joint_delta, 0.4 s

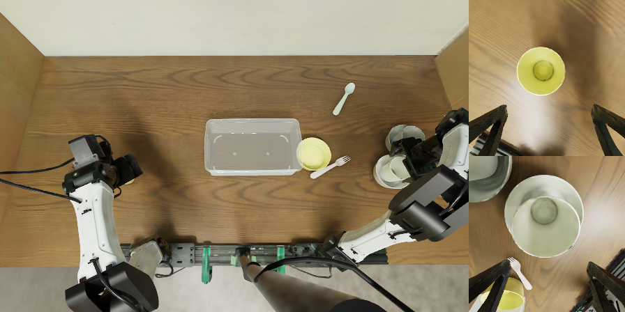R joints -41 111 91 -74 0 35, 258 -481 121, -7 5 -100, -97 -23 6, 84. L joints 26 68 51 -52 -1 -4, 227 370 142, 28 18 -94, 52 -85 0, 92. Camera 32 31 911, 32 0 -95, 0 -100 0

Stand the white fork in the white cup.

R591493486459433509460 L508502498500502512501
